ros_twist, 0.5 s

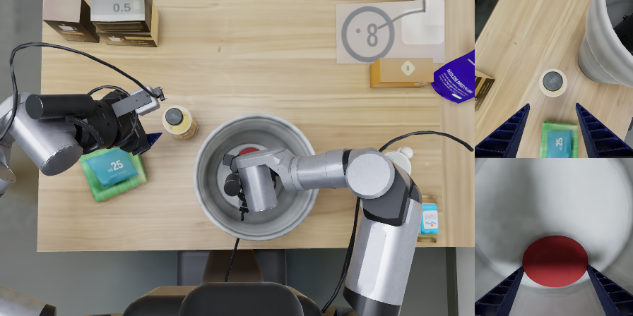R 323 -75 26, 10 -2 -99, 21 98 0, 91. L 406 154 293, 21 -46 -86, -91 -42 0, 67. Camera 278 -12 1111, 5 -2 -100, -1 -100 2

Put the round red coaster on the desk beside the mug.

right_twist: {linear: {x: 0.000, y: -0.010, z: 0.067}, angular: {x: 0.01, y: 0.00, z: -0.02}}
right_gripper: {position: 0.084}
left_twist: {linear: {x: 0.000, y: 0.000, z: 0.000}, angular: {x: 0.00, y: 0.00, z: 0.00}}
left_gripper: {position: 0.066}
